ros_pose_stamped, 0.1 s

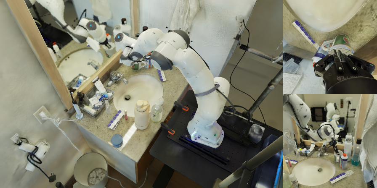R 642 -268 92, -9 -46 -88, 94 25 -23, 14. Camera -1 673 1193, 32 -50 -81, -84 -54 0
pose: {position: {x: 0.6424, y: -0.2685, z: 0.0922}, orientation: {x: 0.573, y: 0.783, z: -0.220, w: 0.101}}
gripper: {position: 0.0141}

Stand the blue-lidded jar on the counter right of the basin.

pose: {position: {x: 0.6454, y: -0.2649, z: 0.1104}, orientation: {x: 0.571, y: 0.785, z: -0.219, w: 0.099}}
gripper: {position: 0.0147}
